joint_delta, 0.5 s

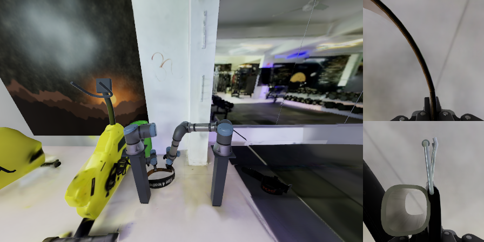R joints -22 -190 -63 -18 90 10, 360 154 105, 0 -1 -100, 84 -53 0, 9. L joints -70 -198 -107 36 90 -92, 306 351 101, 1 0 -100, 93 36 1, 8. Camera -751 -82 1202, 94 5 -34, 5 -100 -2

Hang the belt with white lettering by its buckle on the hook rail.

R495533460508499496491 L485532468495501485492
